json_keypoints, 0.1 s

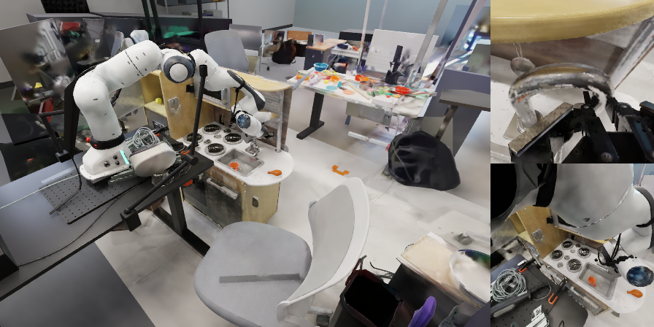R 740 -298 130, 77 16 -62, 30 -94 14, 22. Camera -317 -1081 903, 60 54 -60, 67 -74 1
{"arm": {"points": [647.9, -316.8, 204.0, 733.9, -278.1, 126.8, 746.6, -318.0, 132.5]}}

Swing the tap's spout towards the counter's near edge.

{"arm": {"points": [606.8, -310.1, 214.2, 687.9, -291.2, 127.3, 692.9, -310.4, 130.1]}}
